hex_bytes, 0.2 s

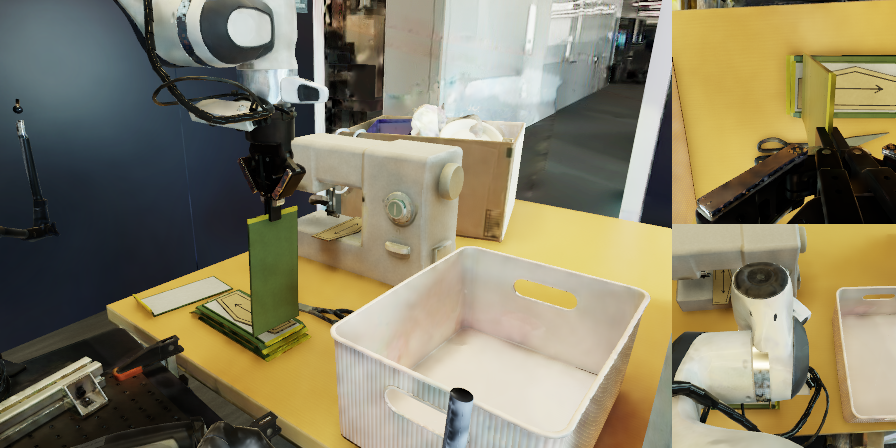R -100 250 760, -1 100 -1, -74 0 68, 4. Camera 493, 0 33 94, 100 0 0

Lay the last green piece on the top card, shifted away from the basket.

807825811800800800FF5
